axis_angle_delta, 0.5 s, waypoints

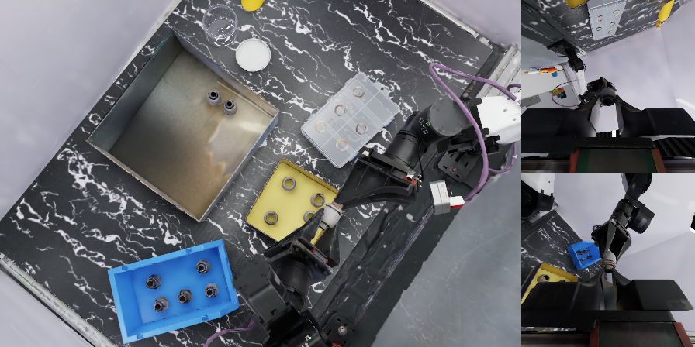R 188 37 296, -1 100 7, 46 -6 89, 18. L 199 88 295, 17 -79 -60, 95 -4 32, 31. Camera 274 166 1027, 8 -11 -99, -80 -59 0

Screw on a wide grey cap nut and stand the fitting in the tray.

right position: -0.2 0.2 1.3; rotation: -0.04 0.99 0.12 53.7; gripper: 0.0
left position: -0.1 -0.1 0.2; rotation: -0.58 0.15 -0.80 0.7; gripper: 0.0
